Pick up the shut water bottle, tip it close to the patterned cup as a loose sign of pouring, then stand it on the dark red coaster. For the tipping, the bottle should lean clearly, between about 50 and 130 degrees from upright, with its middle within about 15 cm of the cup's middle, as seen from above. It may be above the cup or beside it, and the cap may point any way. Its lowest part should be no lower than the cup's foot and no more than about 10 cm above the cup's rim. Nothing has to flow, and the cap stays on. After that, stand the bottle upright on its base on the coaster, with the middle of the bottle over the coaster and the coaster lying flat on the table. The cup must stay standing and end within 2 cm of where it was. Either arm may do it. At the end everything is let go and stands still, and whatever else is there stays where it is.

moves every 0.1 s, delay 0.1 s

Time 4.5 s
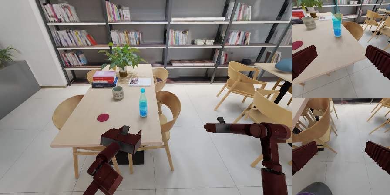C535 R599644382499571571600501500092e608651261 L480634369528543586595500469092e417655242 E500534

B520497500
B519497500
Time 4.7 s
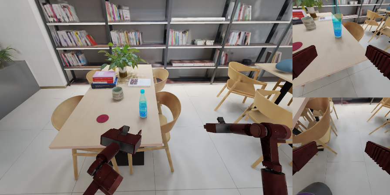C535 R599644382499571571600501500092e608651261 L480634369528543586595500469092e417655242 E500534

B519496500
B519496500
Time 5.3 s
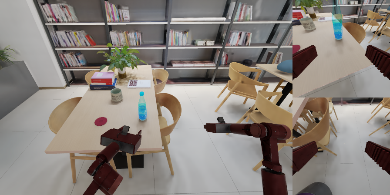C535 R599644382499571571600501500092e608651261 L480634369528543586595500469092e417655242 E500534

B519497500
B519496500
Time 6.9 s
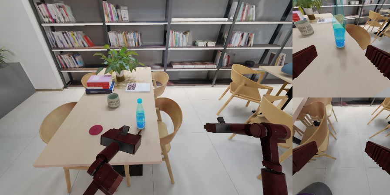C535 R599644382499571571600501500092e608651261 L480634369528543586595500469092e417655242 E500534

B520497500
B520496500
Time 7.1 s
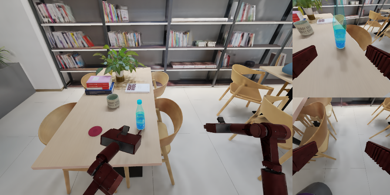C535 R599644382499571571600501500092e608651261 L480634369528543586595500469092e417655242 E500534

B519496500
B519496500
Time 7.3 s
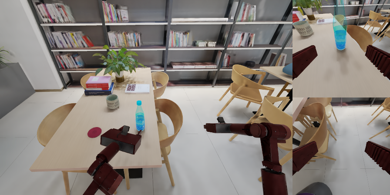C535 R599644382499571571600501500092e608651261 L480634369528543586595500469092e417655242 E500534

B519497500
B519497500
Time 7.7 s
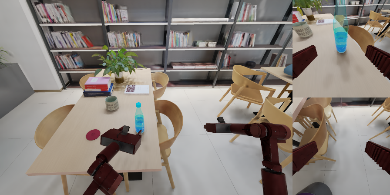C535 R599644382499571571600501500092e608651261 L480634369528543586595500469092e417655242 E500534

B520497500
B520497500
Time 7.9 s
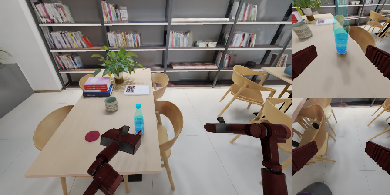C535 R599644382499571571600501500092e608651261 L480634369528543586595500469092e417655242 E500534

B520496500
B515497500
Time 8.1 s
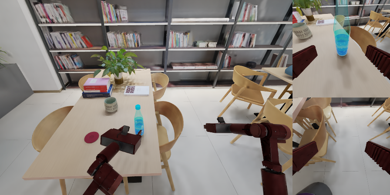C535 R599644382499571571600501500092e608651261 L480634369528543586595500469092e417655242 E500534

B510498500
B505498500
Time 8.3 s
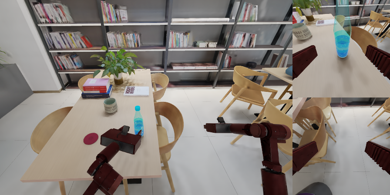C535 R599644382499571571600501500092e608651261 L480634369528543586595500469092e417655242 E500534

hold
hold
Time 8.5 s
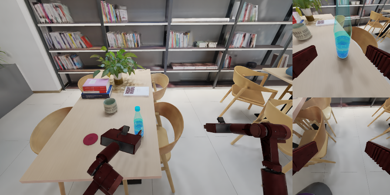C535 R599644382499571571600501500092e608651261 L480634369528543586595500469092e417655242 E500534

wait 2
L505504512501502500500
L510509524501503500500
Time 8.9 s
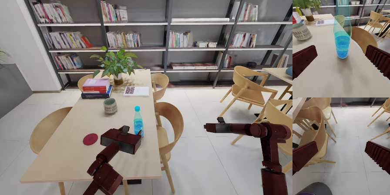C535 R599644382499571571600501500092e608651261 L481634370528542586595500469092e416655243 E500534

L511510530500503500500
L512510531e488494534
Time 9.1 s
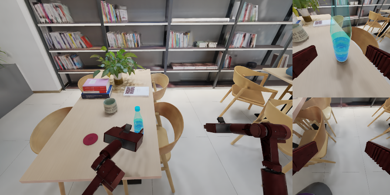C535 R599644382499571571600501500092e608651261 L483637375530542585594500467092e415654248 E500534

L512509532e487493535
L510509532
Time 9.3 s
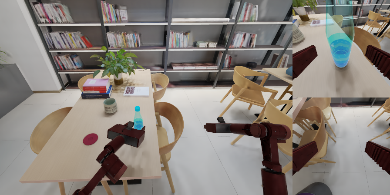C535 R599644382499571571600501500092e608651261 L485638380531542585594499466092e414653253 E500534

L508506524
L505504515
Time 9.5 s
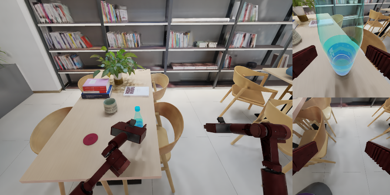C535 R599644382499571571600501500092e608651261 L488641388531543585594500466092e413652259 E500534

L503501508500500499460e493497511
L501500502500500500460e492498507
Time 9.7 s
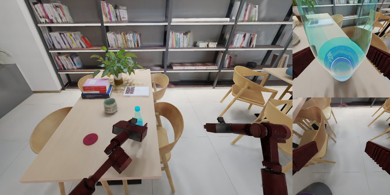C535 R599644382499571571600501500092e608651261 L489642390531542585594500466082e414651262 E500534

L499500500501500501460
L500500500500500500460
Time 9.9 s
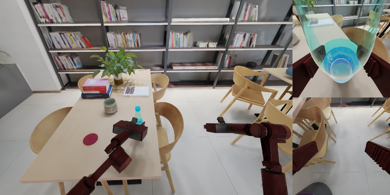C535 R599644382499571571600501500092e608651261 L489642391531542585594499466058e412651263 E500534

L500500500500500500460
L500499500500500500460
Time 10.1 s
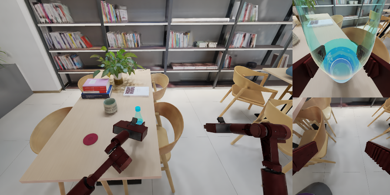C535 R599644382499571571600501500092e608651261 L489642391531542585594499466057e412651263 E500534

hold
hold
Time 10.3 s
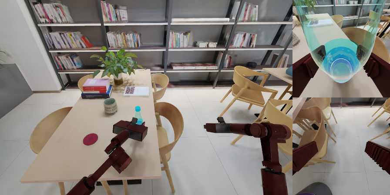C535 R599644382499571571600501500092e608651261 L489642390531542585594499466057e412651263 E500534

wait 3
L500492501
L500484502
L495472508500501497490
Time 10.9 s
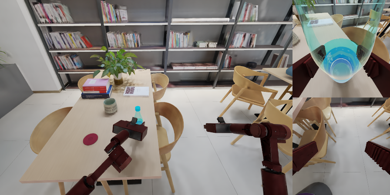C535 R599644382499571571600501500092e608651261 L489640390531543585594499466057e412650264 E500534

L490463513499501495490e488488530
L481465526497502492490e480484537
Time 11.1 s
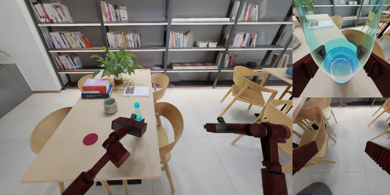C535 R599644382499571571600501500092e608651261 L488634392533543584594496465057e412649268 E500534

L473471538496503489490
L467481544494503487490
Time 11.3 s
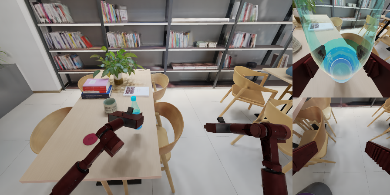C535 R599644382499571571600501500092e608651261 L484627398538543582592489463057e407645276 E500534

L467489545493503485490
L468493543490500482490
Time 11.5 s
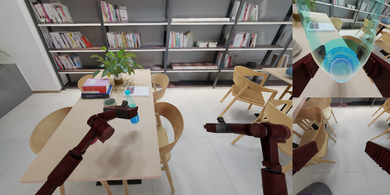C535 R599644382499571571600501500092e608651261 L477625408544543579590478462057e403642282 E500534

L471496539488498480490
L477496533487496480490
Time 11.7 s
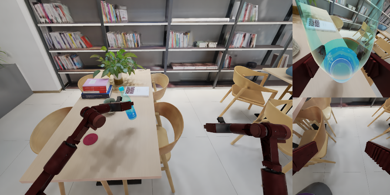C535 R599644382499571571600501500092e608651261 L470624416550543576586463465057e400638287 E500534

L480496528486495480490
L484497524486495481490
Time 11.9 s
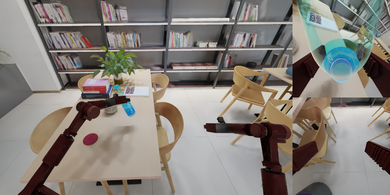C535 R599644382499571571600501500092e608651261 L465624423553543573580447472057e399635291 E500534

L486497522486494481490
L488497520485493481490
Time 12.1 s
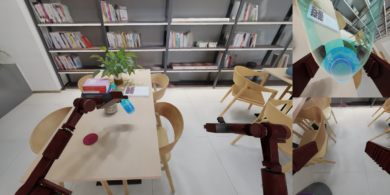C535 R599644382499571571600501500092e608651261 L462624428556543571573434482057e400633295 E500534

L488498519485493481490
L489498517485493482490
